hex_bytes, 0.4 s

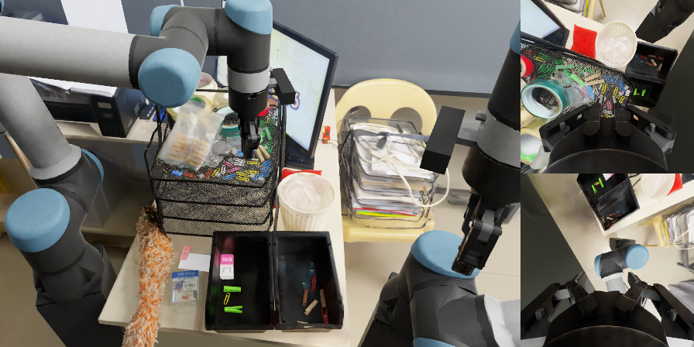R 271 384 294, 8 100 -1, 50 -3 87, 85. L -19 501 620, -2 100 2, 22 2 -98, 16. Camera 794, 1 68 73, 100 -2 0

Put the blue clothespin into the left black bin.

8008008008008008000058007DE8037FD7E77E0CE5
